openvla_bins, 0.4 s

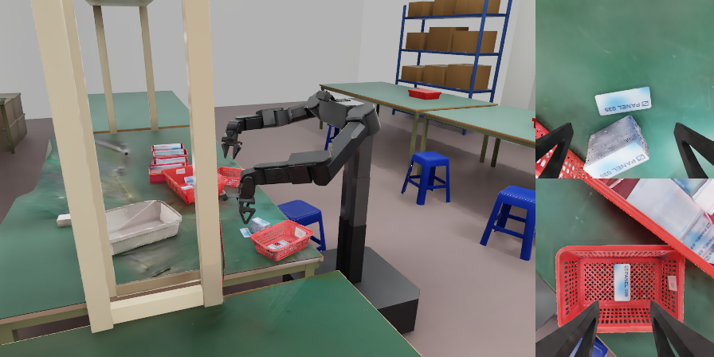R -211 -121 2235, -16 99 0, -92 -15 35, 49. L -97 158 1691, -9 94 34, -15 -35 93, 99. Camera 807, 0 -94 -34

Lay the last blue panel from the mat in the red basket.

128 128 128 128 128 128 127 127 143 134 127 112 123 255
